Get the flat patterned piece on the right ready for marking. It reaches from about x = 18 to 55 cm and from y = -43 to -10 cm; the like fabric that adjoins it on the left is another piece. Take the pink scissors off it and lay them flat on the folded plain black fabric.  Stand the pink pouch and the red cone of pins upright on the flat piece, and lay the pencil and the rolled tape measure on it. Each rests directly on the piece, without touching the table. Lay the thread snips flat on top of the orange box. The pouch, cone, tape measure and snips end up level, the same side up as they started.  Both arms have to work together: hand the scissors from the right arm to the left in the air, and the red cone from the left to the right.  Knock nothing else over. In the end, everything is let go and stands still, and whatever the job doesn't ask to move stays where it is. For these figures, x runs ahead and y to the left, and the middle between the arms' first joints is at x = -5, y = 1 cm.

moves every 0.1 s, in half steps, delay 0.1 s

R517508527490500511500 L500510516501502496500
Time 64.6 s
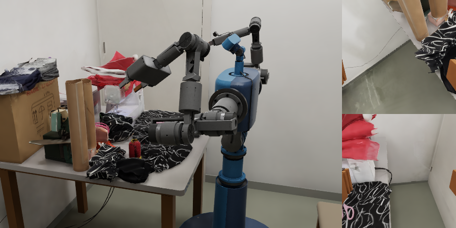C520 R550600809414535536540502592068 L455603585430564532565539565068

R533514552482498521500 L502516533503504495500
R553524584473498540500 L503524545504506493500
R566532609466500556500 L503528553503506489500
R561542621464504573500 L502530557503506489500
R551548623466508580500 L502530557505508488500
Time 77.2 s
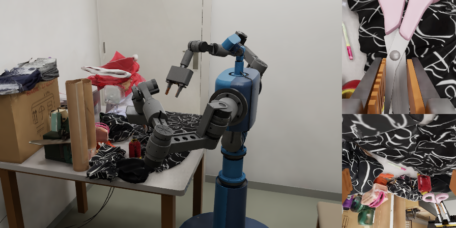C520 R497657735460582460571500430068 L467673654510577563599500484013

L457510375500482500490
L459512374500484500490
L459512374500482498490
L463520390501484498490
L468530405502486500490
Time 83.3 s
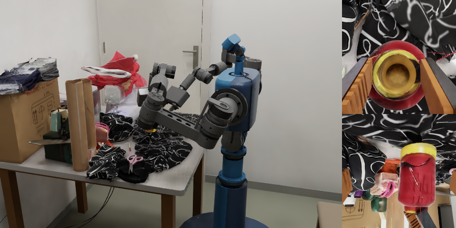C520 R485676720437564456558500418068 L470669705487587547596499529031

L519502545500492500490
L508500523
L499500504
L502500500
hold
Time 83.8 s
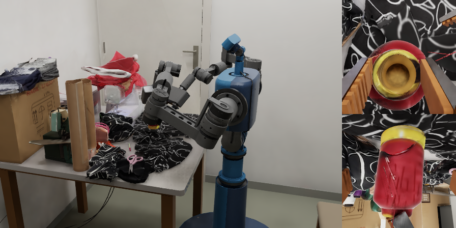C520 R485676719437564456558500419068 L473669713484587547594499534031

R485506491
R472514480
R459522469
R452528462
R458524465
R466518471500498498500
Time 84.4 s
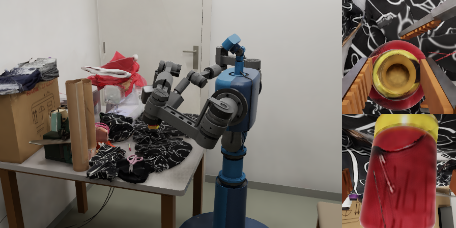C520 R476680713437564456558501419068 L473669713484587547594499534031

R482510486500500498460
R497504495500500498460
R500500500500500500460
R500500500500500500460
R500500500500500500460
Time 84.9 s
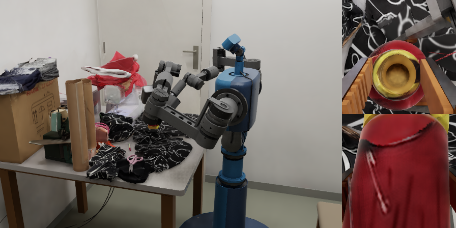C520 R472682710438564455558500419054 L473669713484587546594499534031

hold
hold
L498500500500500500514
L500500500500500500513
L500502500500500500507
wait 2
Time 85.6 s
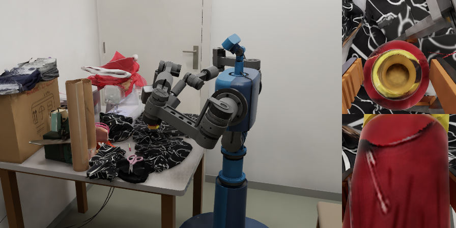C520 R472682710438564455558500419054 L473669713484587546594499534044

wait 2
L504484491
L506466482
R507500519 L497452470503490503500
R513500538 L486444460504480507500
R526502572 L463466460507466513500
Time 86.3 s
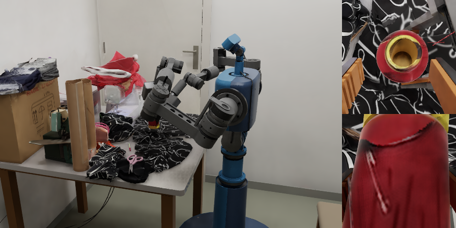C520 R473682713438565456558500419054 L473662708480586546592500539044

R534502597 L444488464510452516500
R539502618 L434498465509446520500
R543500627 L432500465509444520500
R545500633 L432502465511444520500
R545500633 L434504467511444520500
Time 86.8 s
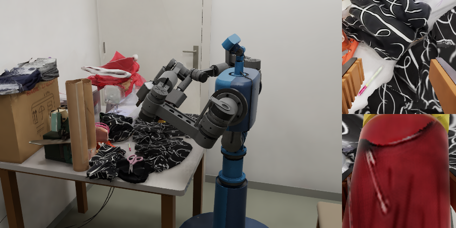C520 R484683740438565455559501419054 L457658698446576536562507578044

R545500633 L436504466509444518500
R544500631 L436504464509444518500
R543508623 L434504465511444520500
R540514614 L434504467511444518500
R534536588 L429510470508454515500
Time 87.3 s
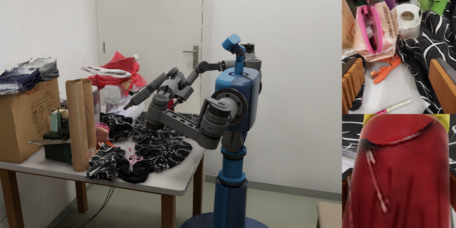C520 R495684773438564455559501420054 L439658689422562507512504599044

R527556570 L424516475505466511500
R520554547 L421520478504478507500
R514544532 L420520485503488505500
R508534515 L436518489500494502500
R503526503 L453514493
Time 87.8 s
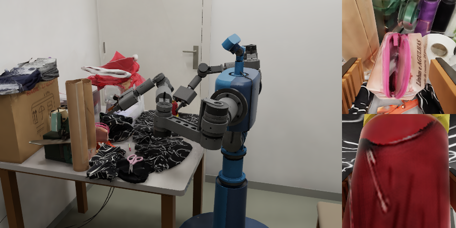C520 R500695786438564455559501419054 L418662683418556490488500599044

R500512500500500500515 L477508497
R500504500500500500515 L494502499
R500502500500500500509
hold
hold
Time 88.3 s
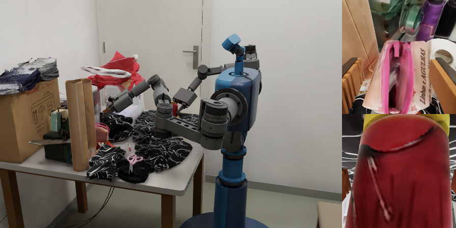C520 R501698787438564455558500419070 L414664682418556489487500599044

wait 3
R513492509 L489508498500500500470
R528484520 L477516497500500500470
R550470535 L457526494500500500489
R565454546 L444534491
R565434546 L449536492
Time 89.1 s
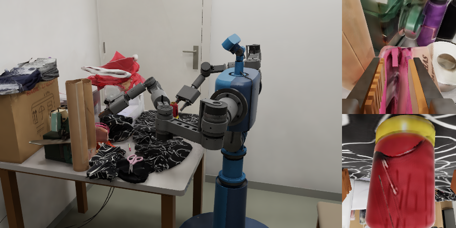C520 R508694793438565455558500419069 L407668681418556490488500599015

R562420543 L457532494
R554416536 L477528497
R547416532 L494524499
R532436523 L498518500
R522456515 L500512500
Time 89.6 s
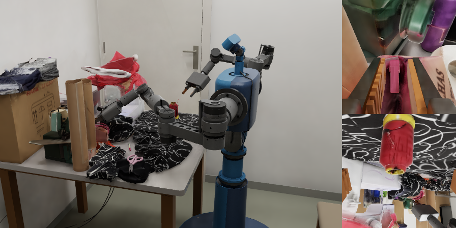C520 R523674801438565455559500419069 L400675680417556490488501599014

R512478505 L500506500502500500486
R502494501 L500502498502500500486
hold
hold
hold
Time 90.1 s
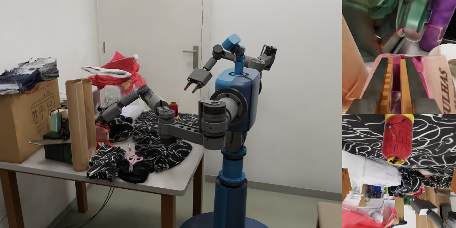C520 R525670803438565456559500419069 L400676681417555491489500599005

hold
L500480502
L502462501
L530466503
L553468506
L581478511
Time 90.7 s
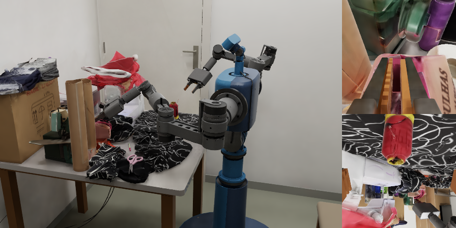C520 R525670803438565456559500419069 L405671682418556490488500599005

L601486510
L609490515498510500496
L609490515498518500496
L602494512500532500496
L600498515500544500496
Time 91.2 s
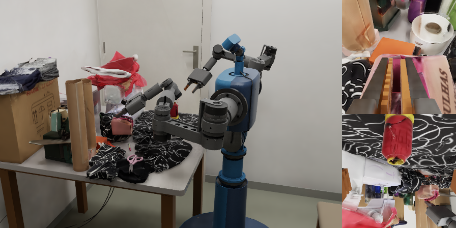C520 R525670803438565456559500419069 L432668686417556499499500600005

L593500510498552500496
L589502511498556500496
L587502518500558500496
L586502524500558500496
L578504543500556500496
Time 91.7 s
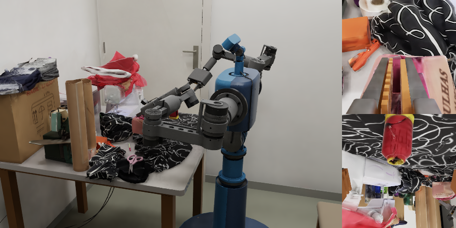C520 R525670803438565456559500419069 L458668690427557539547500588002

L570504559502554500500
L560506578502550500500
L549506593500546500500
L538508606500542500500
L534510613502540500500
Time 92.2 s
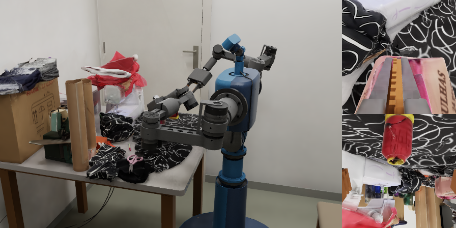C520 R525670803438565456559500419069 L473669710452556568582501557000

L534510615500540500500
L534508615500540498500
L535508617501538498500
L532508616501538498500
L530508606500536498500
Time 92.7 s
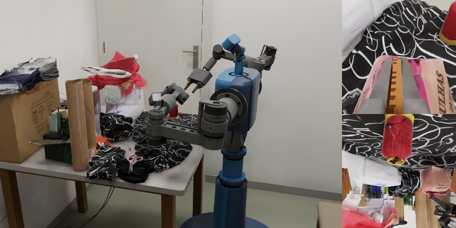C520 R525670803438565456559500419069 L481672740481556581597501523000

L530510598501532498500
L524532564501520498500
L516554533501508498500
L509558512
L503548503
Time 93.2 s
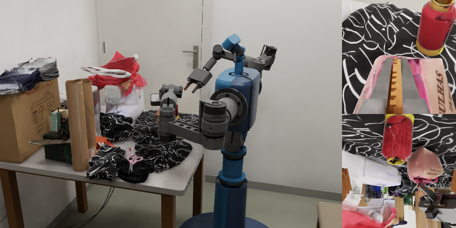C520 R525670803438565456559500419069 L486680758498556583600500503000

L500534500
L500522500
L500510500500500500516
L500504500500500500516
L500502500500500500506
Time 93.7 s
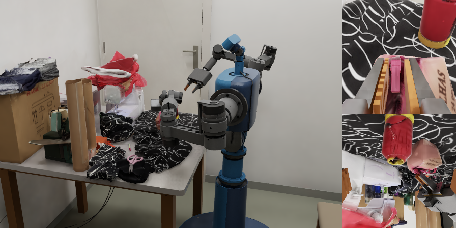C520 R525670803438565456559500419069 L486686758497555583600500503013

hold
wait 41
L500482492
L499462486
L491452457
L477450430
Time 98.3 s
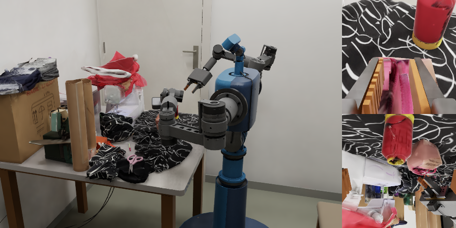C520 R525670803438565456559500419069 L488682755499556583600499502016

L463470398
L454492378
L448500371
L450500370
L450498370
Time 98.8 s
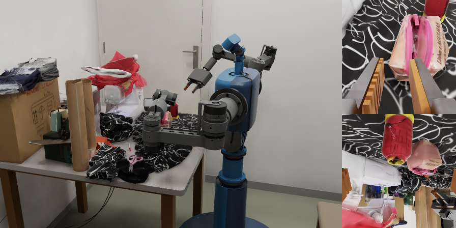C520 R525670803438565456559500419069 L478676727498556583600500502016

L450498370
L448504371494496499500
L444508374489494498500
L438514381483492496507
L432520389478488495507
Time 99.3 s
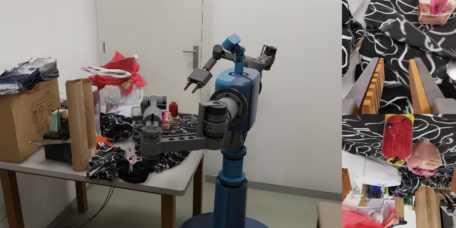C520 R525670803438565456559500419069 L465679694497561579600500504019

L433524401472486496508
L433528409468486497506
L446538441475488498505
L459548469483490498500
L476548494492496500500
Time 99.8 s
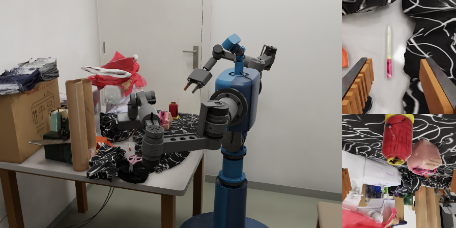C520 R525670803438565456559500419069 L448686672491577563599500515031

L491544515
L499524513
L500506502
hold
hold
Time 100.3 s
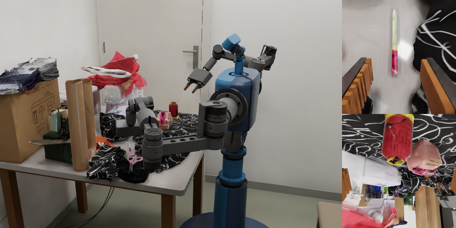C520 R525670803438565456559500419069 L447694672491579560599499516032

hold
L497518511500500500495
L493534522500498500495
L493552531500498498491
L491562537500500500491
L496552526500500500492
L500536510500500500494
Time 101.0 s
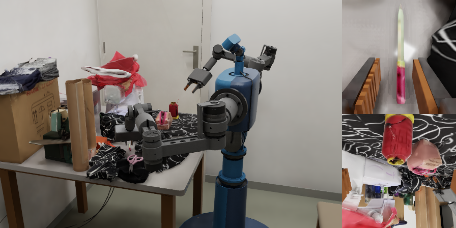C520 R525670803438565456559500419069 L444704679490579560598500517020

L499520502
L500512500
L500506500500500500495
L500502500500500500495
L500500500500500500494
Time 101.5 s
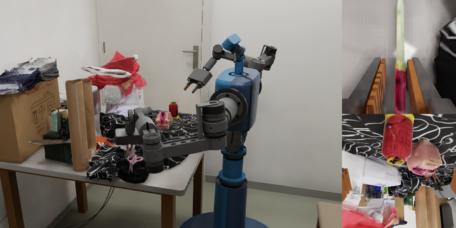C520 R525670803438565456559500419069 L444708680490579560598500518013

L500500500500500500494
L500500500500500500495
L500500500500500500495
L500500500500500500495
L500500500500500500495
